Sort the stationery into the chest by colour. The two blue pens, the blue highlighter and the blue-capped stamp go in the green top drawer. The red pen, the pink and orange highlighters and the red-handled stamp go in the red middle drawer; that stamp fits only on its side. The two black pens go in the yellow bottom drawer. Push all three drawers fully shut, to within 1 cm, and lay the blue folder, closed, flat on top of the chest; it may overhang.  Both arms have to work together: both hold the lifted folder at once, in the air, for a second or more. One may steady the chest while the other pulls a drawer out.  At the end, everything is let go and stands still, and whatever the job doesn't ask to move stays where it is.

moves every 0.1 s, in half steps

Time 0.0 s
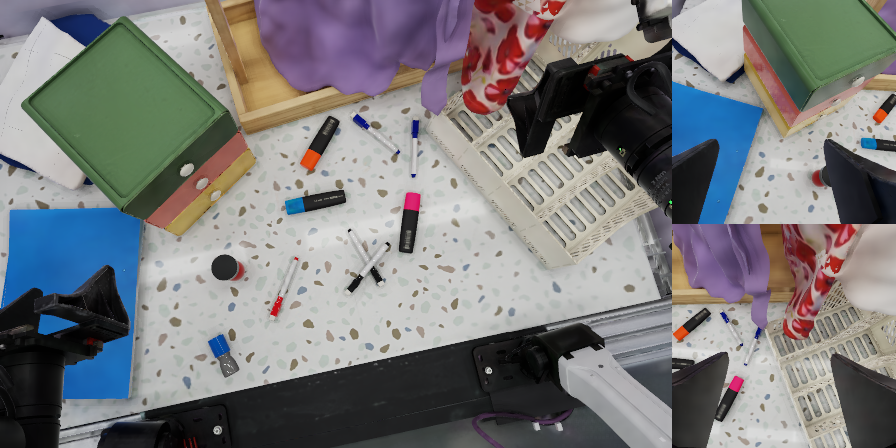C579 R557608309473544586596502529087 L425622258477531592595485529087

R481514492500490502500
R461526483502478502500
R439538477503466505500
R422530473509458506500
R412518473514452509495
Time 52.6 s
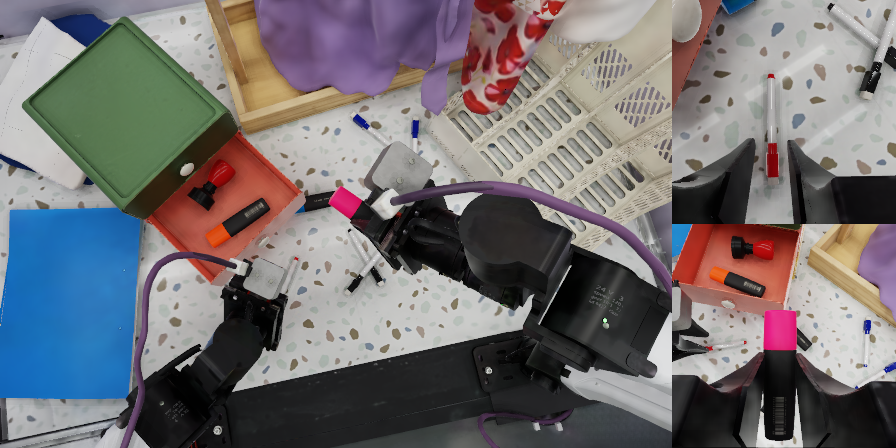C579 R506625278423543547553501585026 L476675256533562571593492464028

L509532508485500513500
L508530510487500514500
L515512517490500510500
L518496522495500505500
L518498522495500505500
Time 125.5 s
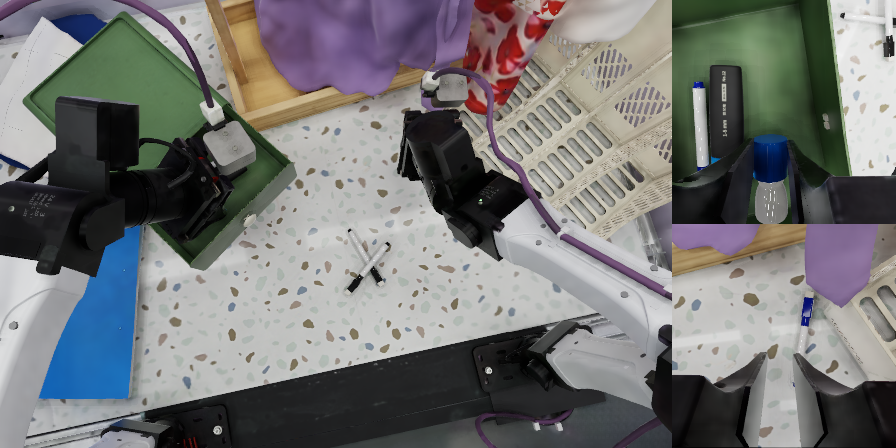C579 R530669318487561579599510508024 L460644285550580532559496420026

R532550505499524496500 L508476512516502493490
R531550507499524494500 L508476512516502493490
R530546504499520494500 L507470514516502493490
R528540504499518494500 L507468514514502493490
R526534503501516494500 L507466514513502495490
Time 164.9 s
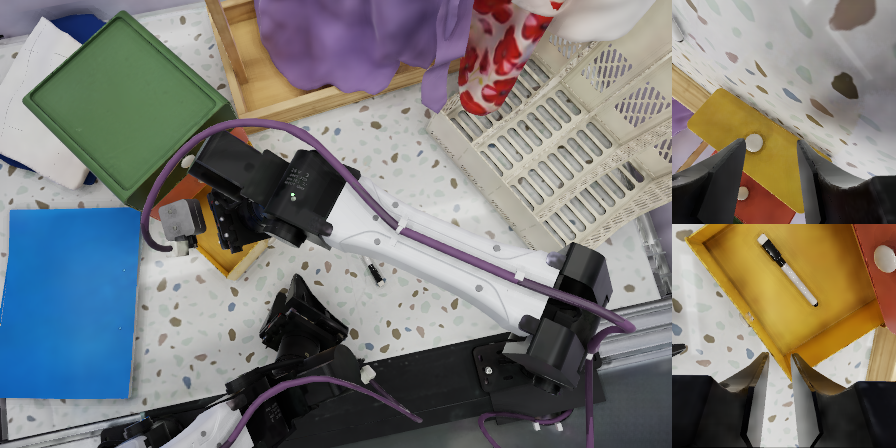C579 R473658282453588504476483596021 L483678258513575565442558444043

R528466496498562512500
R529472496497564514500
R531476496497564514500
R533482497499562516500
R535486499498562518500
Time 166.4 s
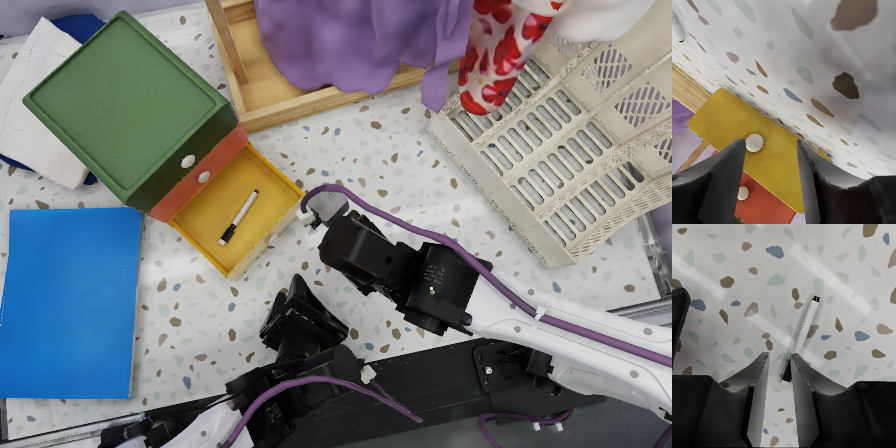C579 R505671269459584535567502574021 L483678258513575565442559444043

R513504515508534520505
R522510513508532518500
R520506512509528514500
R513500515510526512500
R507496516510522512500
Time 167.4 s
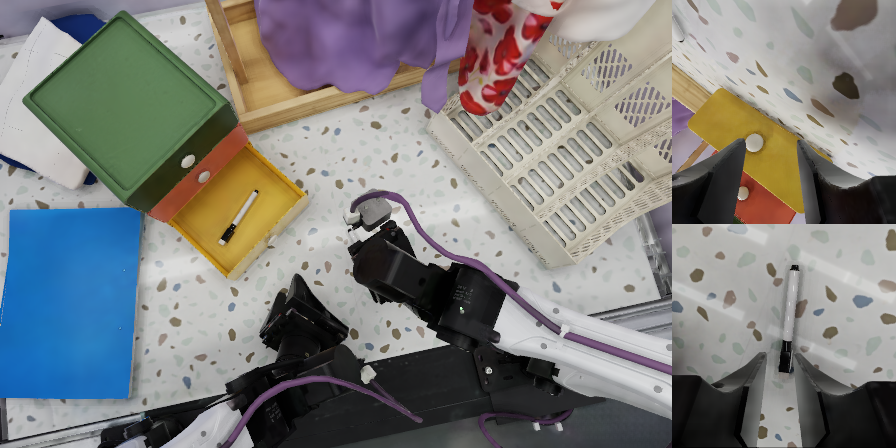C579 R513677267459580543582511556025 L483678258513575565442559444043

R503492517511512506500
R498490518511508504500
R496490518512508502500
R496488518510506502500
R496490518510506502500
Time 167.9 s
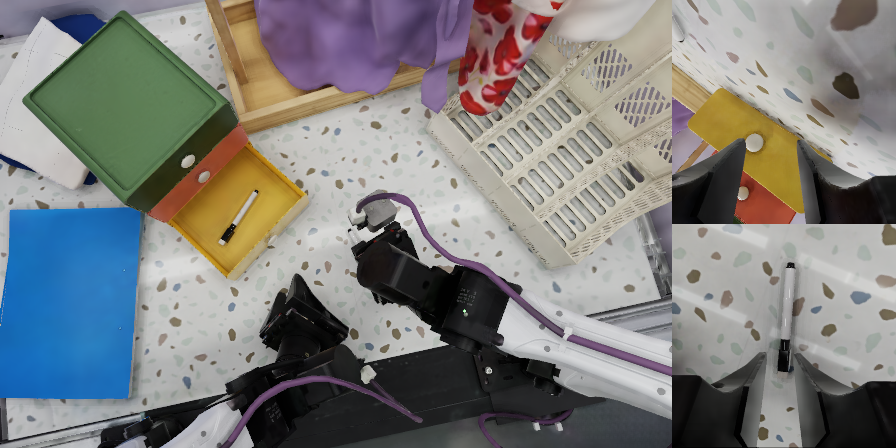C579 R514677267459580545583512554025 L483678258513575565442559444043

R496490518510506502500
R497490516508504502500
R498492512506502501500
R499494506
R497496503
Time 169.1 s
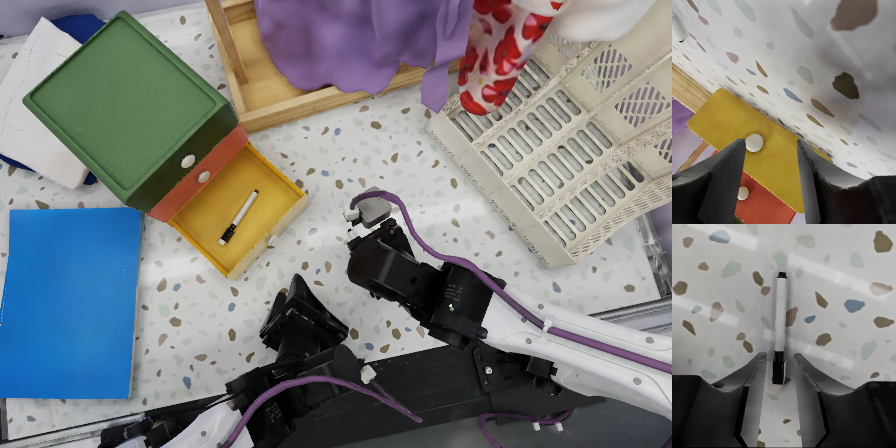C579 R513680270464580548585507552025 L483678258513575565442559444043

R487524512496504491500
R487522514496504491500
R488516510495504493500
R490514510497504495500
R492512510497506495500
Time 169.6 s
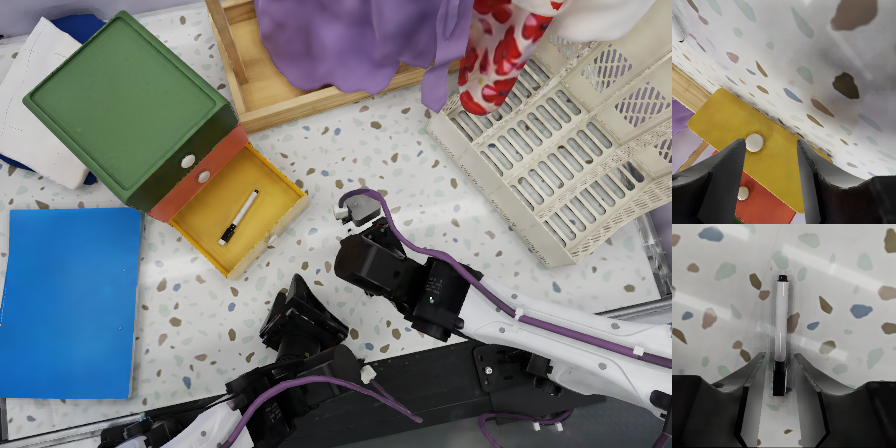C579 R512684271468583546586504552025 L483678258513575565442559444043

R494512511497506495500
R494508511497506495500
R494508509497504497500
R496508507497504495500
R498514508497504495500
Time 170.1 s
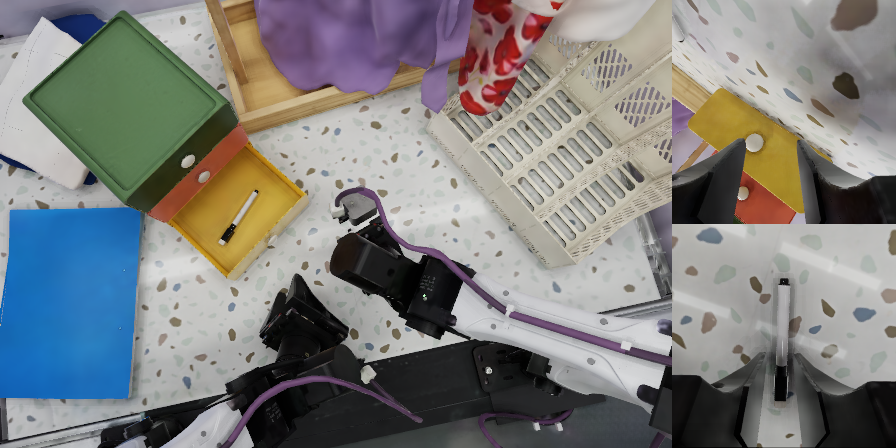C579 R512685271470584546586503551025 L483678258513575565442559444043

R499516506497504493500
R498514508497504495500
R496512507497504495500
R496508507497504497500
R496506509
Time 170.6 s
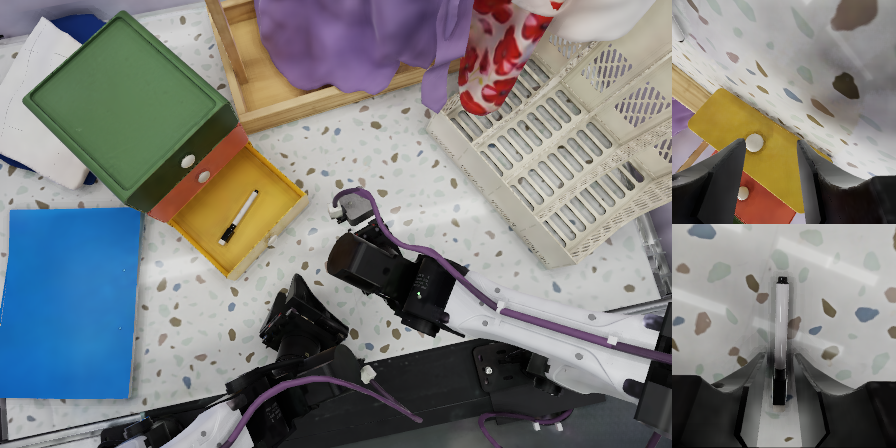C579 R512687271472585545586502551025 L483678258513575565442559444043

R496504507
R494504507
R494504507498504498474
R497504505498504498474
R502504502498502498484
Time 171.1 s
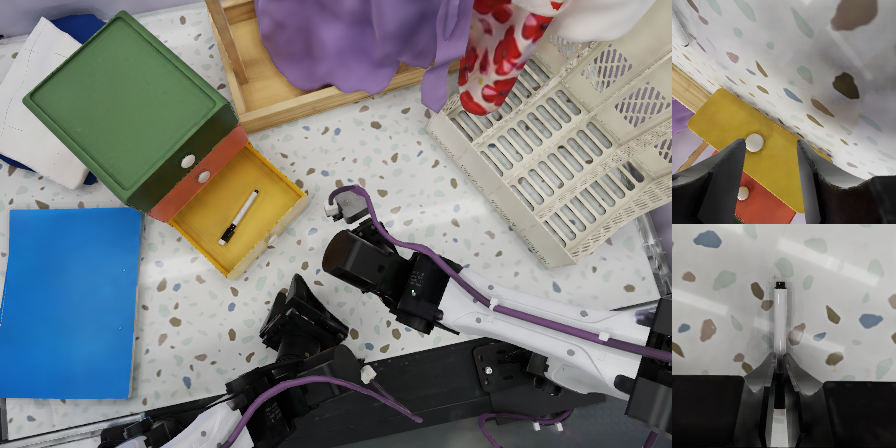C579 R510687272472585545586502551008 L483678258513575565442559444043

R506504499498502498493
R506504499498502498493
R505504497498500498493
R505502497
R505502497
R505502497
R505502497
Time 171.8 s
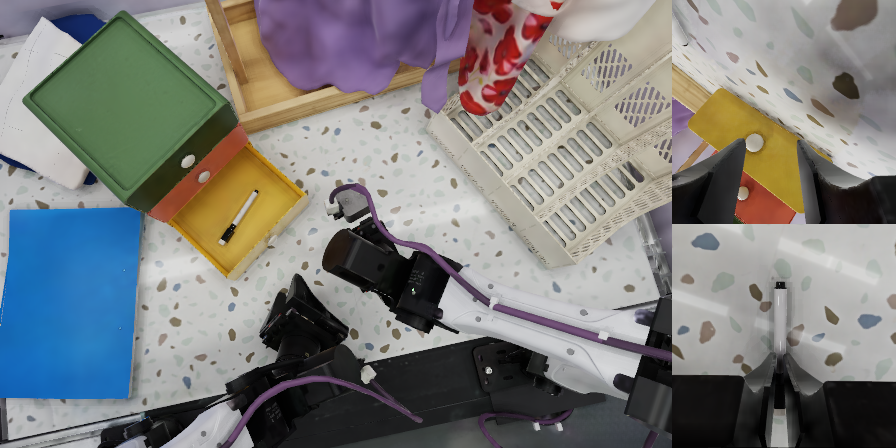C579 R511687272472585545587502550008 L483678258513575565442559444043

R505502497
R504502499
R504502499
R504502499
R502502498
R503502497
R503502497
R502502498
R504502499
R502502498
R502502498
R502502498
R502502498
R502502498
hold
R502502498
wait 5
R500476500
R498452500500496500493
R481424504502484500493
R458398514507472508493
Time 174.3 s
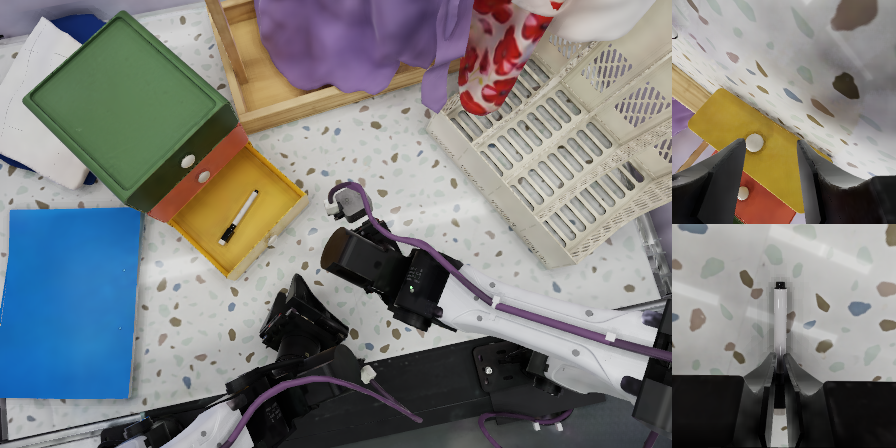C579 R513684271477588542585498552008 L483678258513575565442559444043

R431384524511456515493
R421386526513446517493
R419396524514440513493
R420402522514438513493
R416408521514436511493
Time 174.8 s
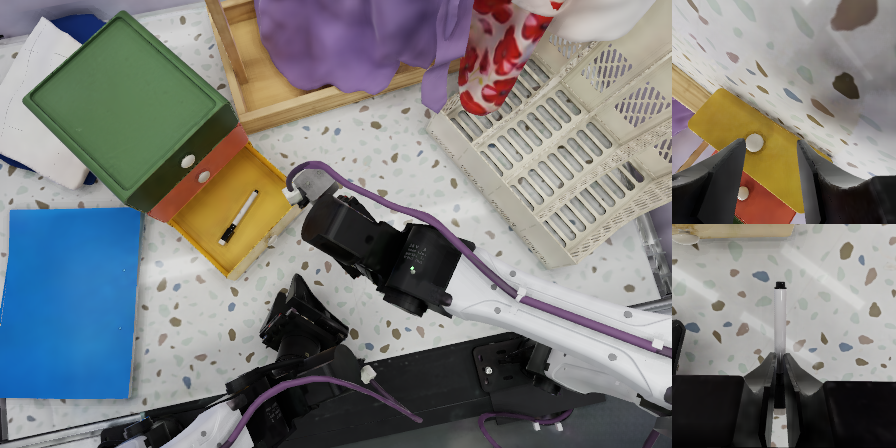C579 R502667276462584538568499573008 L483678258513575565442559444043

R416418521512434511493
R416430519510434508493
R415436517512434509493
R411444516512432509493
R409452515512432509493
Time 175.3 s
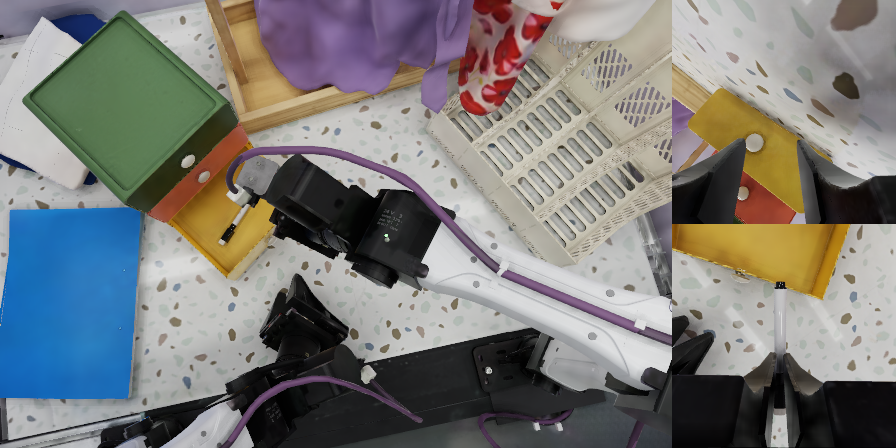C579 R489658280451583525539495592008 L483678258513575565442559444043

R405464515512432509493
R404474510512432509493
R402486508512432509493
R400492508512434511493
R398498507514434511493
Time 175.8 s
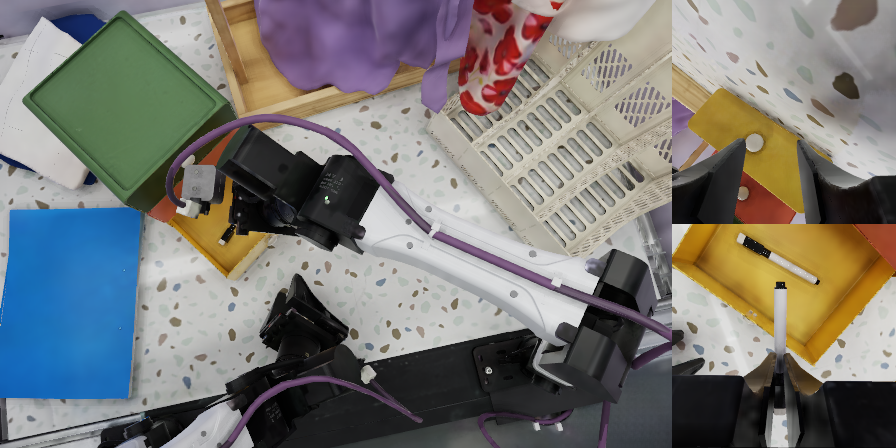C579 R475659284447584509505492600008 L483678258513575565442559444043

R396504507514432511493
R395506504514432511493
R393508502512432511493
R411522495510442510493
R427534489508450510493
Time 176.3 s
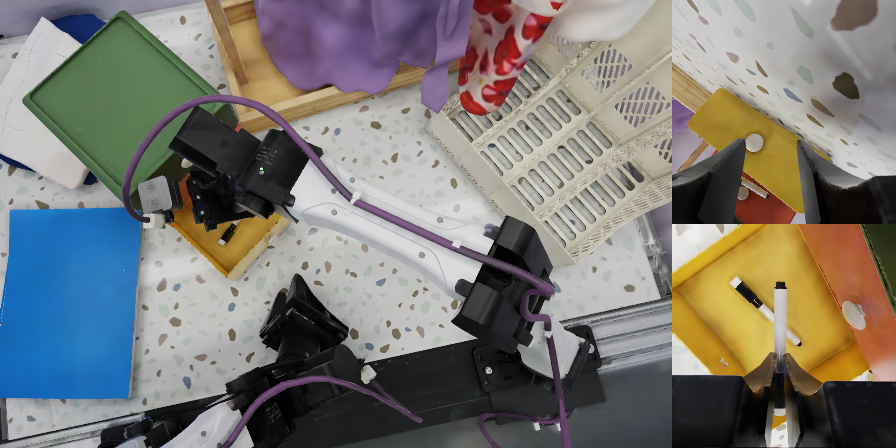C579 R461666288447585497475487596008 L483678258513575565442559444043

R453522482504464511493
R459518483503474513493
R460510487505482517493
R461512492504488519493
R461514490502490519493
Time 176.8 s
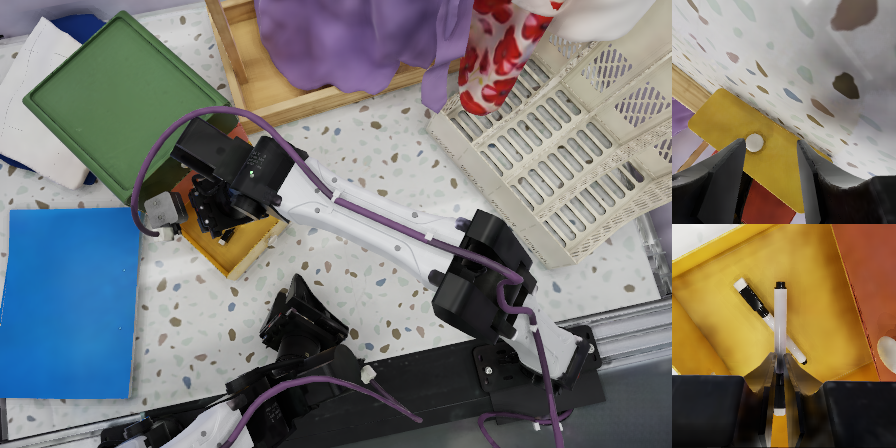C579 R460675287451587491463488592008 L483678258513575565442559444043

R463514490503490517493
R458506493504490519493
R459508491502490519493
R463512490503490517493
R463512490501492516493
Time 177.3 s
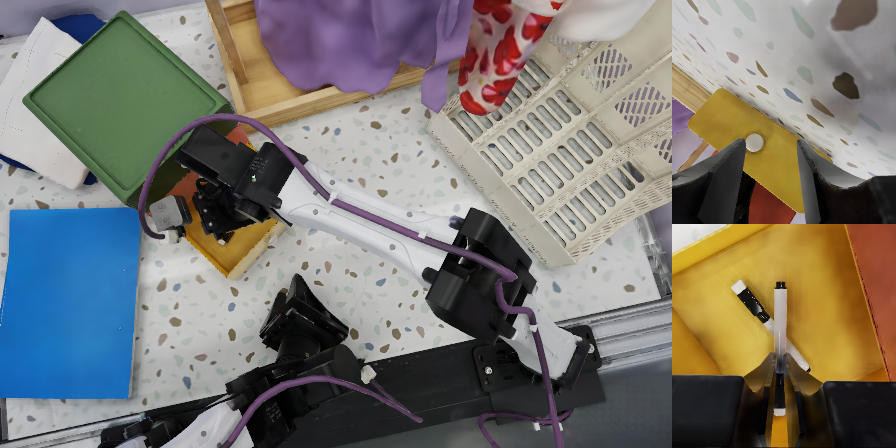C579 R460678288450586492463488592008 L483678258513575565442559444043

R463514490501492516493
R463514490501492516493
R465510491501492516493
R466502489501492516493
R465496491501492516493
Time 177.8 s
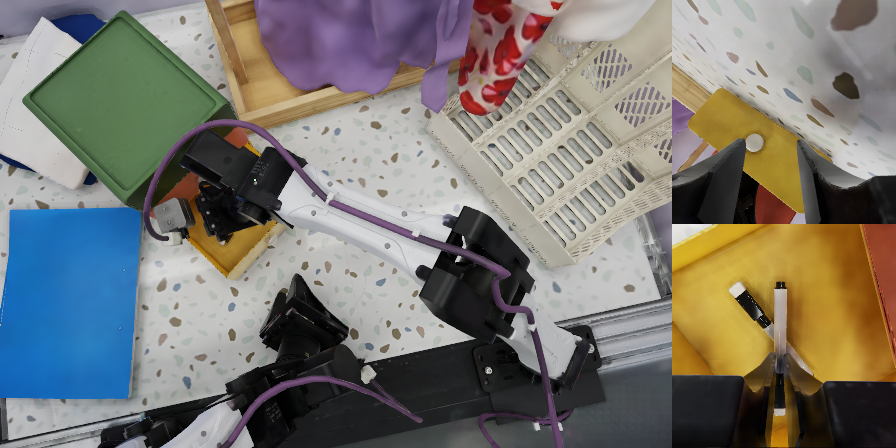C579 R460682288450586492463487592008 L483678258513575565442559444043

R465492491501492516493
R466492489501492516493
R468494489501492515493
R469494491501492515493
R475492493502494511493
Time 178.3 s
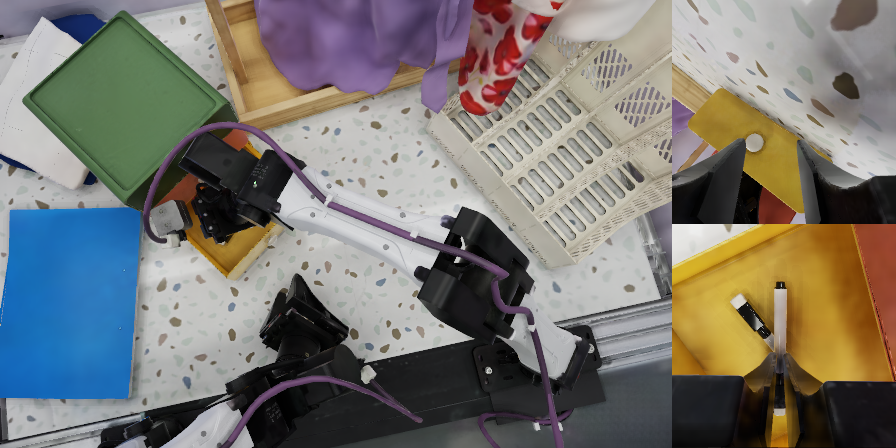C579 R457682287447584490462486591008 L483678258513575565442559444043

R482494496502496509493
R492496500
hold
R501496504
R502496502
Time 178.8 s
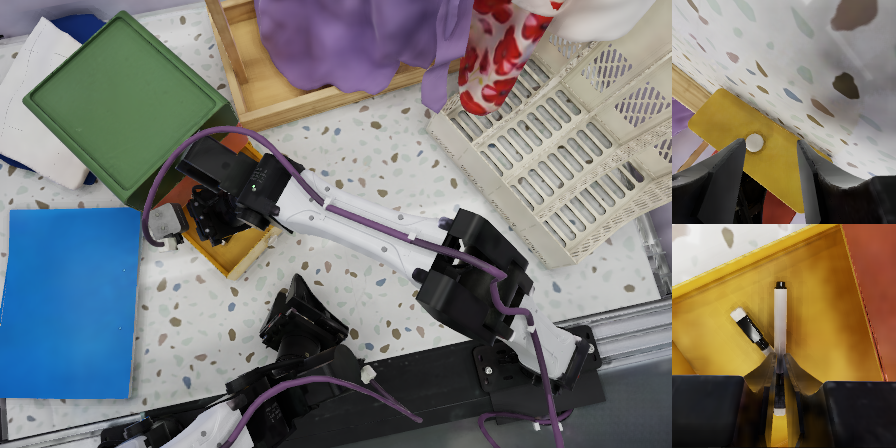C579 R455681286444582490460484591008 L483678258513575565442559444043

R502496502
R502498502
R502498502
R503498503
R502498502
R502498502
hold
hold
R502498502
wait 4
R502498502500500500514
R502498502500500500514
R502498502500500500512
hold
hold
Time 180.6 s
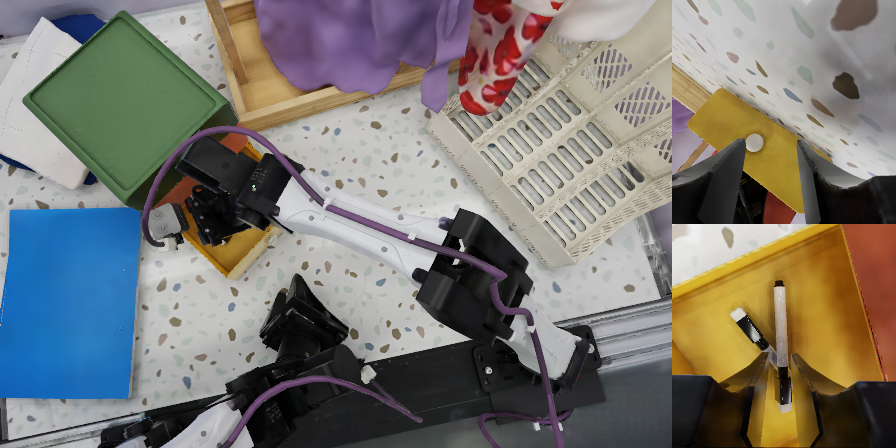C579 R455681286444582490460484591021 L483678258513575565442559444043

hold
hold
R502474500
R502448500
R504418499
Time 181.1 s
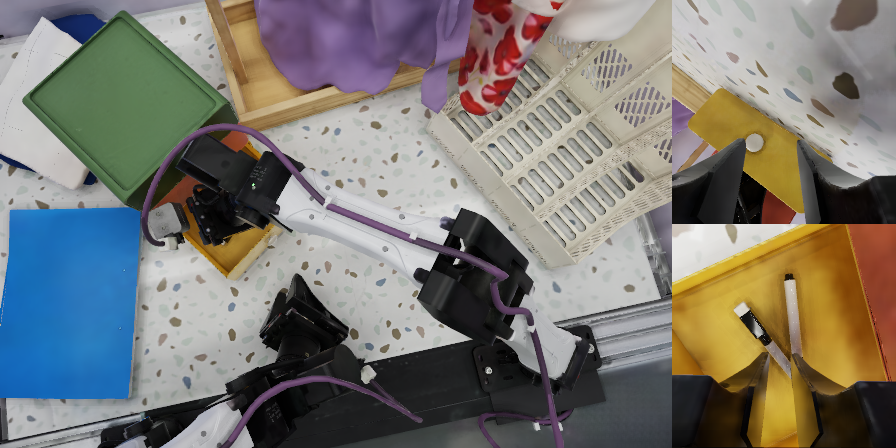C579 R456680286446583489460486591021 L483678258513575565442559444043

R504394499502502502500
R509402496
R532406486500504502500 L497500522500496500500
R548408477497506503500 L493500542500494500500
R563404474497510505500 L493500564500490500510
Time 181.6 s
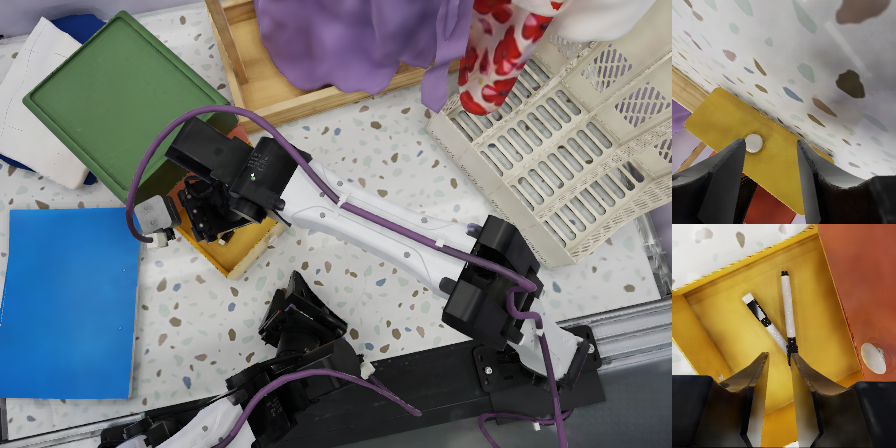C579 R459667285445583489460486591021 L482679261510576565442557442044

R571408474497510505500 L494496578500490498510
R568414488497508503510 L491494580501494494508
R564424499496506501510 L482492576501498494500
R557430518496502499521 L469494569503502495500
R551432527498496498515 L464494566503504495500
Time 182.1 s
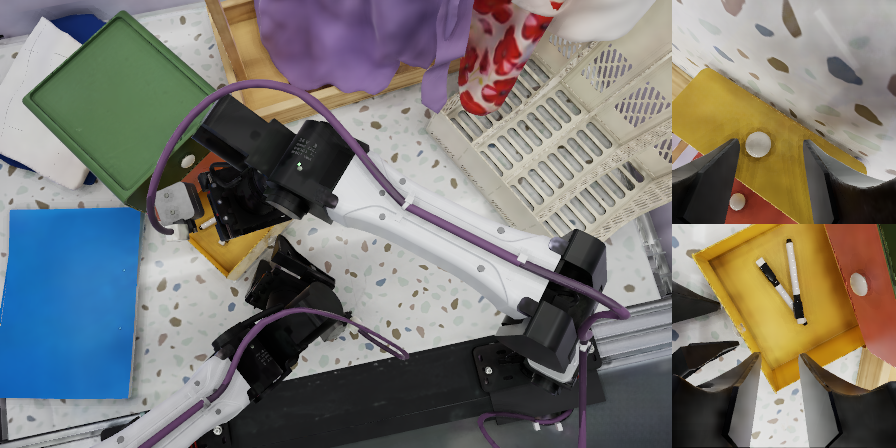C579 R470654286445583492465486592039 L475679274505576564446556437053

R539424529502492500519 L462494564503506495500
R527424526503488503510 L457496560503508495500
R519458508500488500507 L453498558503508497500
R512490492495490497500 L451500557503508497500
R506518483491492494500 L452500555503508497500
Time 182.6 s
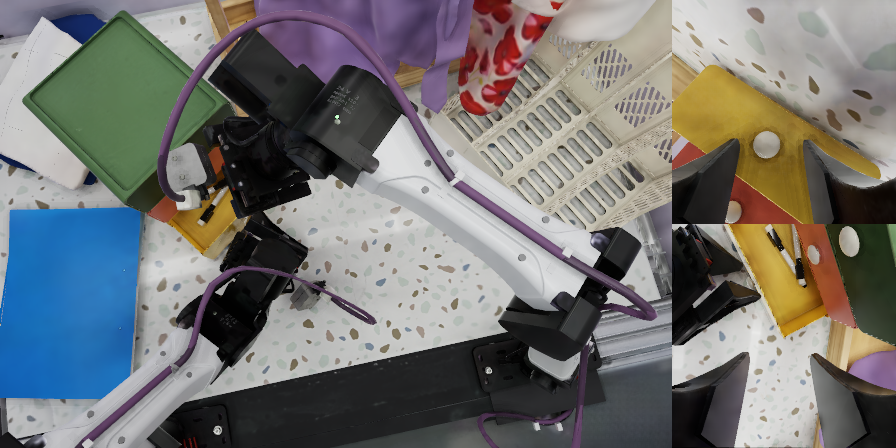C579 R475640292443582494463481591053 L465678285505577564446556437053

R499522485491494494500 L454500552503508497500
R496518489493496496500 L469502538503506497500
R494514491494496499500 L478500534503506497500
R493508492 L485498534505506497500
R493500494 L484496536505506497500
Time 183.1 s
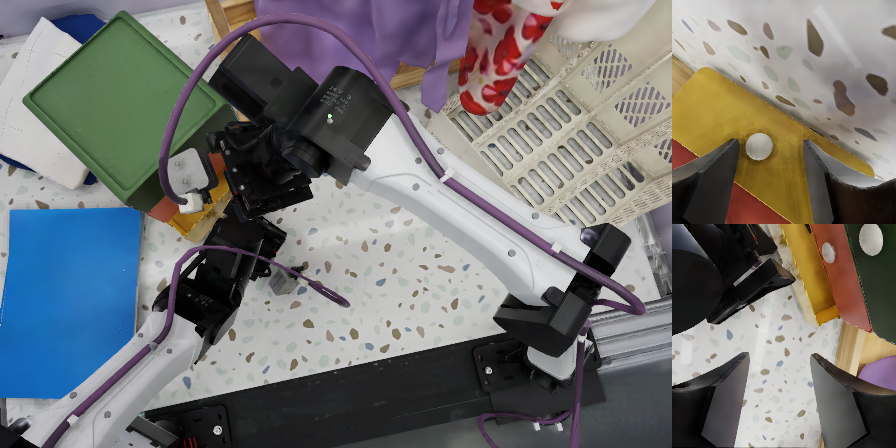C579 R475643291445583491461484591053 L457679291505577563445555437053

R495498497 L484492536505504495500
R496498499 L494488529507504495500
L498486528508504493500
L498486528508502493500
L493486531508502493500
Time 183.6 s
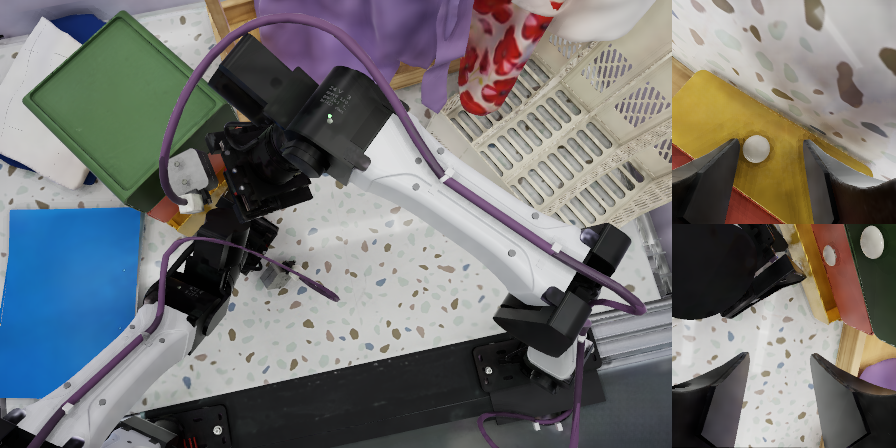C579 R475643291444583490461485591053 L454680293506578562444555437053

L491486533507500495500
L491486531507500495500
L496486528507502495500
L499488522508502493500
L502488519508502493500
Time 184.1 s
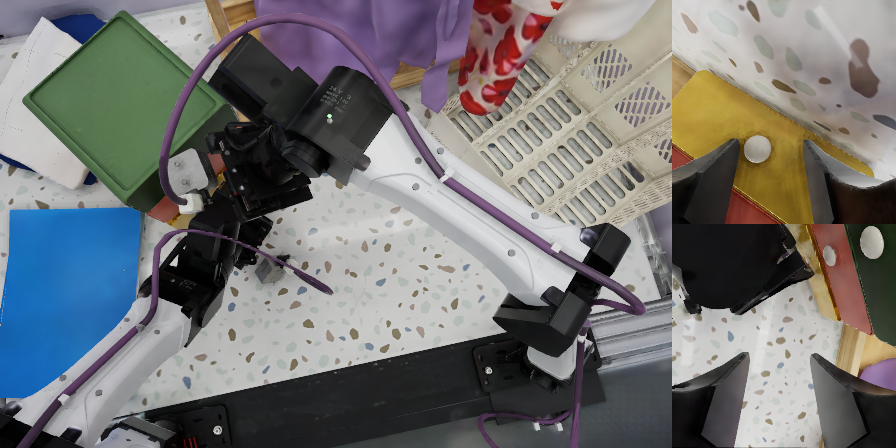C579 R475643291444583490461485591053 L452680295506578562444555438053

L505488517508500493500
L505488517507500495500
L505488515507500495500
L503488515505500495500
L503490513505500495500
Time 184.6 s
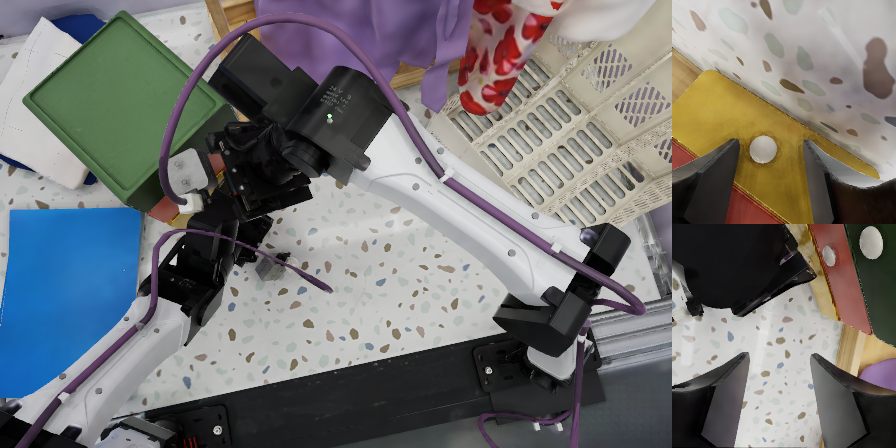C579 R475643291444582490461485591053 L453679296507577564445556438053

L502492509
L501496504
hold
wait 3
L516500481
L533498462
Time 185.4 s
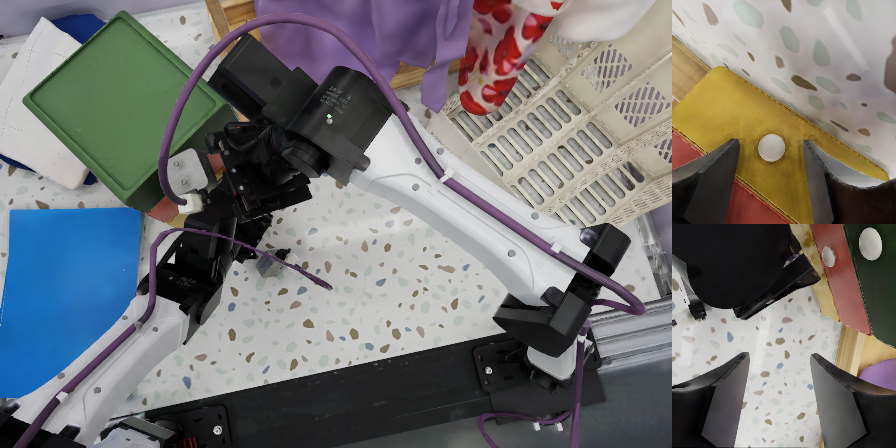C579 R475643291444582490461484591053 L453678298509575565446559440053

L530492445497488493500
L518486432495474485500
L487486428494460478500
L466490429491450474500
L458500428487448473500
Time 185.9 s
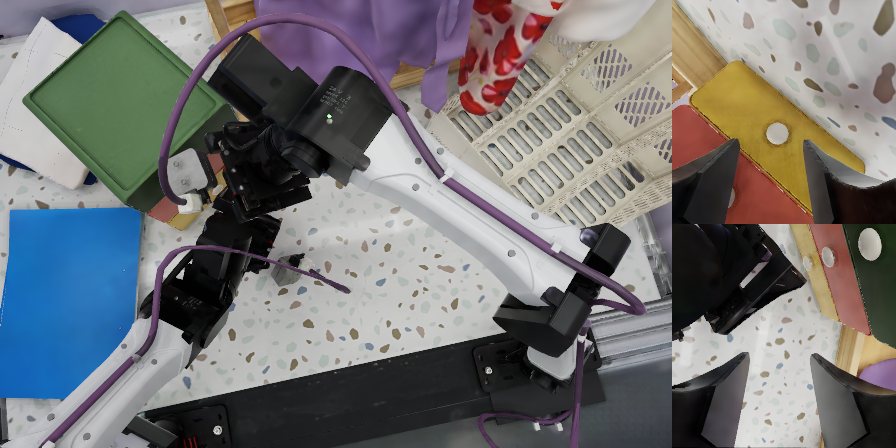C579 R475643291444582490461484591053 L457673291509573568462566435053

L458504426486448470500
L461506424486448470500
L461506422486448470500
L461506422486448470500
L461506422485448472500
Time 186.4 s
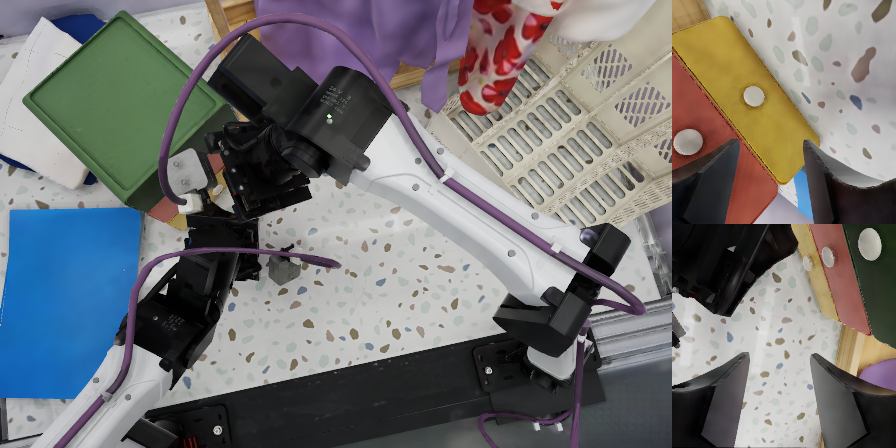C579 R475643291444582490461484591053 L451669284506574568496568427053

L461508422485448472500
L461508422483446472500
L461506424486446470500
L460504426486446470500
L458500428488446471500
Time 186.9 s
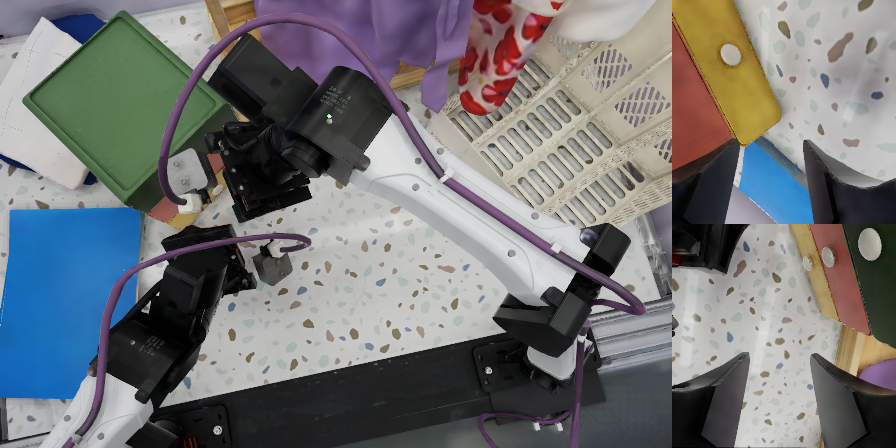C579 R475643291444582490461484591053 L447667274502576565529561427053

L456498429488446471500
L449500430490444471500
L449500430490444471500
R488508481509498506500 L448504428491444474500
R473516462518496512500 L447508423491446474500
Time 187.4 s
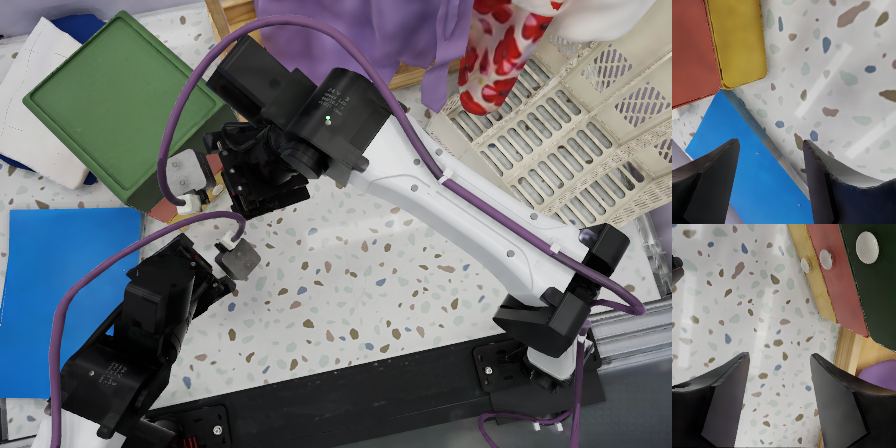C579 R474645290444582490460483590053 L439664265496577564561552441053

R461526441526492520500 L444514419491446474506
R452508435535492528500 L440522416489446475506
R439486448544492542500 L436534409488446477508
R432476463547494547500 L436540407487446477500
R429486471547492549500 L434542404487448477507
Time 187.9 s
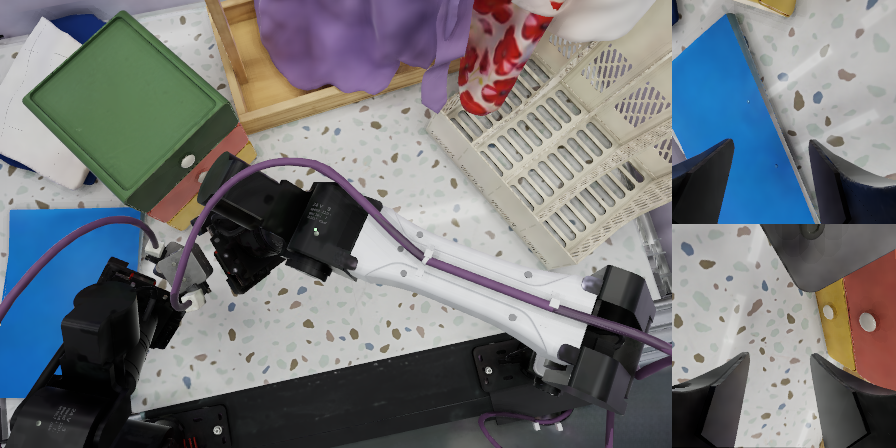C579 R465655274437577497452464580053 L426662255486576563584542467063

R425492476547492547500 L436540407488450477500
R426498480549488547500 L437542409488452479506
R426494482549486547500 L443546410488454479500
R424488490549484549500 L449548412488456477507
R424490494549482547500 L453548414488460477505
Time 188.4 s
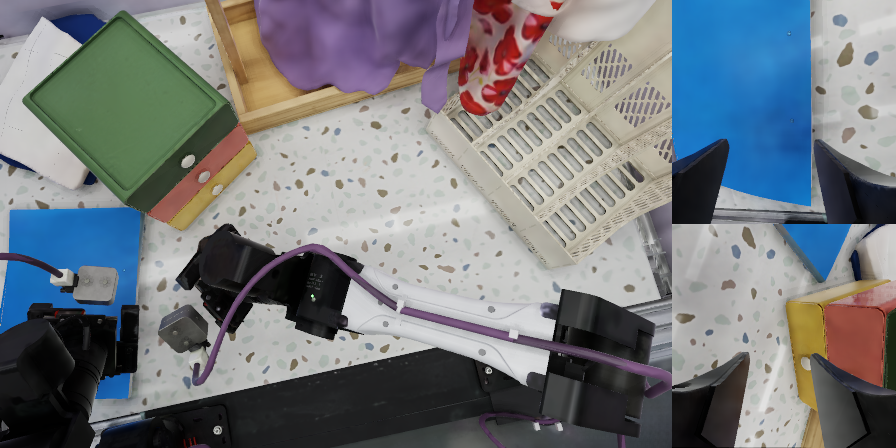C579 R454661267423563505454438564053 L412664242474577557594533499071

R425506498548482545500 L483564433488472479500
R429526497547480539500 L514578454490486481500
R434536500545478536500 L538578475489500485500
R434528502545476536500 L537562487494502489500
R438516505545476538500 L523534497497500493500
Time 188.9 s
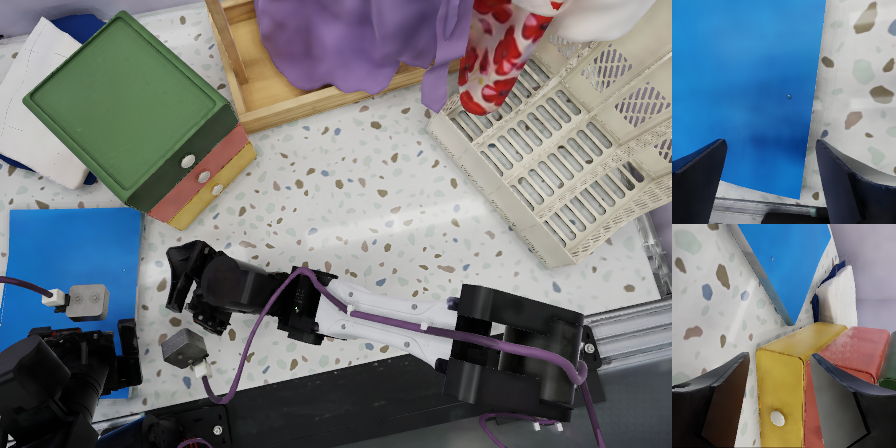C579 R438669266410543506461415536053 L411673234474582551596525510074

R442510504542474535500 L511524496
R453498500535478530500 L506518493
R458484503529480529500 L506518493
R460468508525484528500 L506520491
R463464513521486527500 L506520491
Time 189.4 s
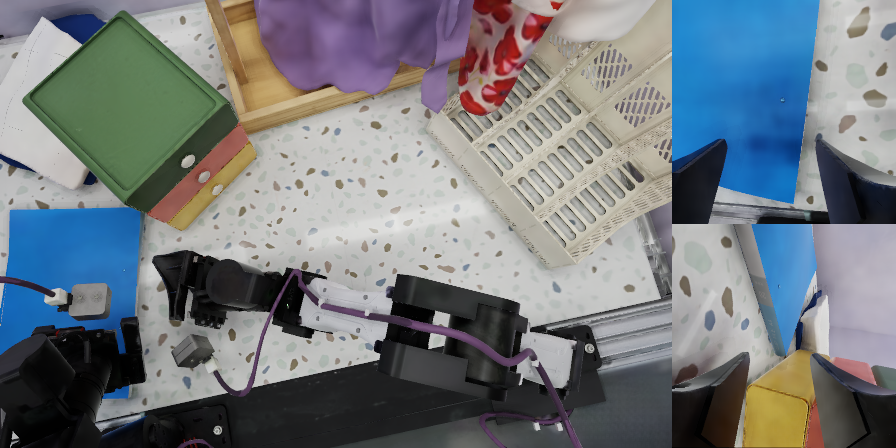C579 R430676265406533500468407515053 L412674235474582551597523511074

R470472514518488522500 L504518491
R478482516515490517500 L502510492
R483486515513492515500 L499502496
R485488515513492515500
R485488515511492515500
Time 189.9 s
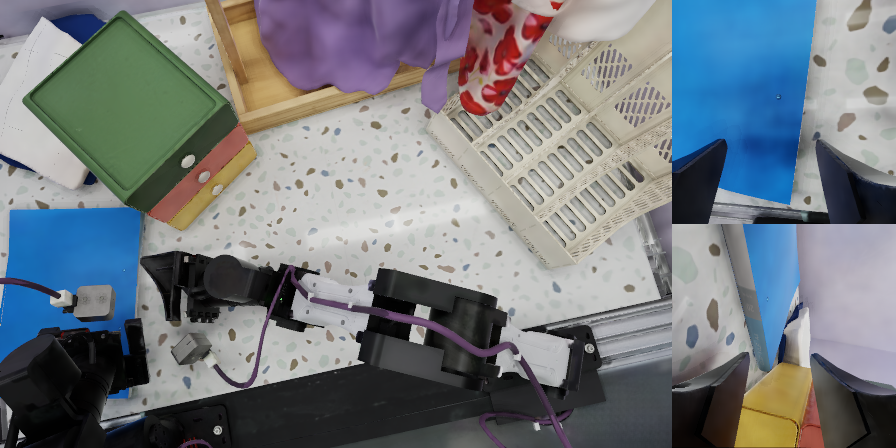C579 R426676266404527496473404505053 L412676234474583550597523512074

R486488516510494512500
R493484513506496509500
R498482512504498509500
R500480510502500509500
R499480512500502508500
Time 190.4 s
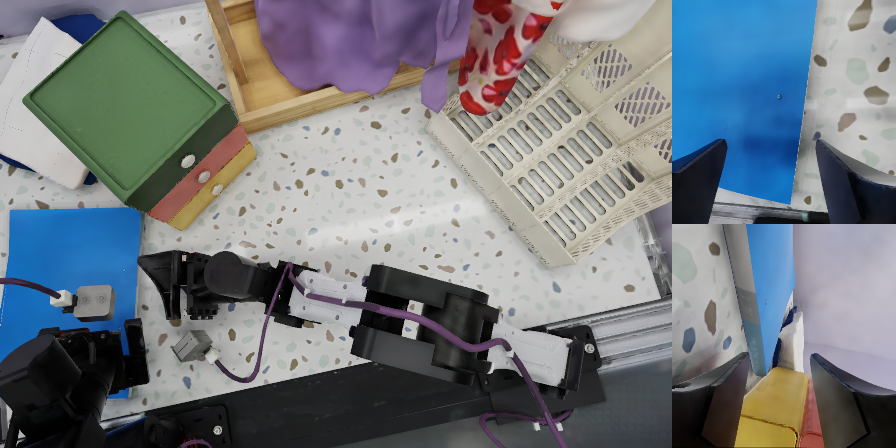C579 R424676266403525495475403502053 L412676234474583550597523512074

R499484512501502506500
R501486513
R500490508
R501494504
R500496502
